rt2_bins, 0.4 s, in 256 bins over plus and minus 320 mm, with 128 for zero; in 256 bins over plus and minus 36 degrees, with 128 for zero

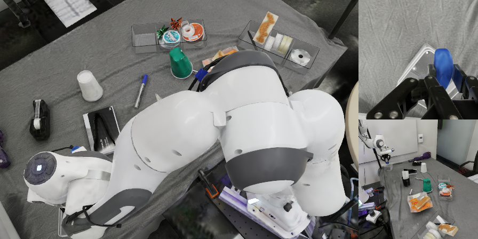R 334 482 148, 1 3 -100, -100 -6 -1, 26. Camera 14 371 1055, 35 -29 -89, -65 -76 -1

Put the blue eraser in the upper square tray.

0 127 137 127 128 128 142 255
